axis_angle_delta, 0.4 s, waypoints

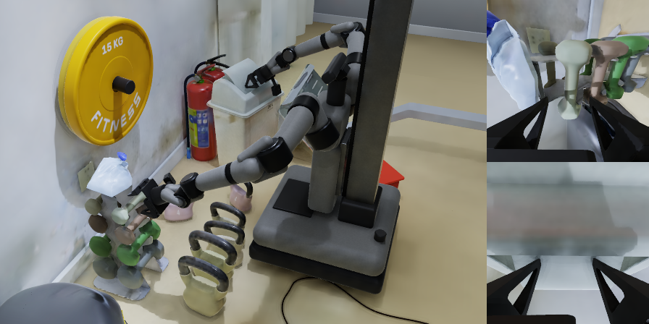R 438 -433 430, 70 -20 -69, 27 96 -1, 87. L 509 438 372, 85 1 -53, -53 -1 -85, 70. Camera -276 1480 1393, 31 -77 -56, -93 -37 0

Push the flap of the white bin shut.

right position: 0.7 0.2 -0.4; rotation: 0.35 0.94 0.02 7.9; gripper: 8.7
left position: 0.0 0.0 0.0; rotation: -0.23 -0.91 0.36 0.1; gripper: 7.0
